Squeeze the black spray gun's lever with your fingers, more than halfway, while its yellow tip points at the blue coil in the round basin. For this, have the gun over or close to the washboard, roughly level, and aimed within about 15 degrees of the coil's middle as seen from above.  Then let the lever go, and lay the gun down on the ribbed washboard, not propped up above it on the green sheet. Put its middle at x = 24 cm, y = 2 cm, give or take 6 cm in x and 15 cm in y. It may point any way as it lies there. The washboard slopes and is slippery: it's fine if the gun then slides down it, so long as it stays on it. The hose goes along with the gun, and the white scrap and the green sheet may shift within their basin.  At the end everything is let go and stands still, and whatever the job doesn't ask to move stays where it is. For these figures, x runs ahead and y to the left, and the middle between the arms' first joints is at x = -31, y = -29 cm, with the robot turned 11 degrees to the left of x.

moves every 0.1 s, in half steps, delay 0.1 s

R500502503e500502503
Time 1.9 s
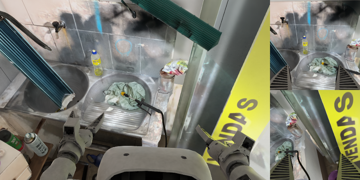C550 R574689344503563578584540464119e535649211 L447680367506539592600502493119e430640204

R502508512e501506507
R503516526503498500500e501512517
R505524540506498501500e502518524
R502528556507496499500e504522533
R497534568507494499500e506528545
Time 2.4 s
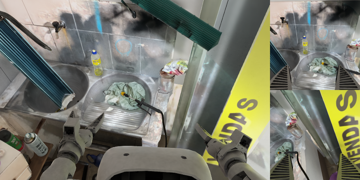C550 R574695351502561579585541467119e535652216 L447680367506539592600502493119e430640204

R491536580509492498500e508532553
R485538591510488497500e507532559
R475538599511484494500e509534568
R463538606508480491500e510532575
R451536611508476488500e511530582
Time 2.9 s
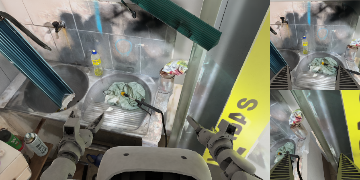C550 R569707373494557582590538480119e537659231 L447680367506539592600502493119e430640204

R440532612508472485500e511526585
R429532611507466484500e512522589
R421530608506462479500e514518592
R414530600504460476500e513512591
R414530587502456475500e511506592
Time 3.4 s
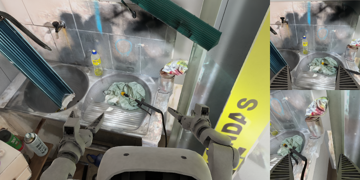C550 R549718398478556580597523511119e540664252 L447680367506539592600502493119e430640204

R418530576501454473500e513502591
R422532562498454470500e513496588
R433534551496454467500e511492585
R448536538494456468500e511488582
R463536528492458468500e511486576
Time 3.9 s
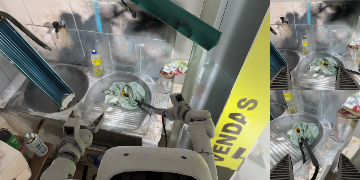C550 R530730410464568564587499550119e542663272 L447680367506539592600502493119e430640204

R478534518490462466500e511484569
R493530511490466469500e510482562
R505526506490472472500e509482555
R513522503490476475500e507484546
R516516500492480481500e507486536
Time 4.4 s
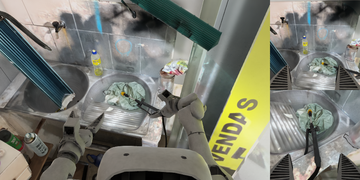C550 R528740410468583546567485573119e544660286 L447680367506539592600502493119e430640204

R514508501496486485500e506490526
R510504502497492490500e503494516
R505500503e501496510
R503498503
hold
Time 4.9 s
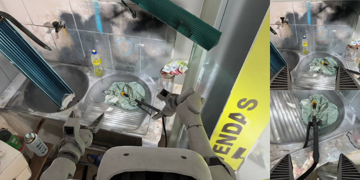C550 R530741410471586541561483578119e545658291 L447680367506539592600502493119e430640204

hold
hold
R500502503500500500460
R498504504500500500460
R499506506500500500460
R499504506500500500463
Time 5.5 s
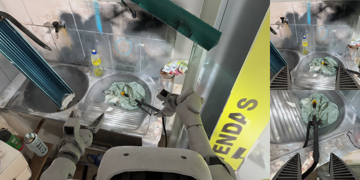C550 R531742410472587541560483578064e545657292 L447680367506539592600502493119e430640204

R498504507500500500474
R496504508
R495504507e510500502
R495504507e513502503
R505508506
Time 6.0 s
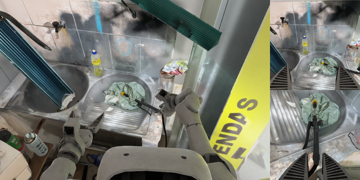C550 R530744411472587541560483578037e546657293 L447680367506539592600502493119e430640204

R501506504
R495506504
R494504505
R494504505
R492504506
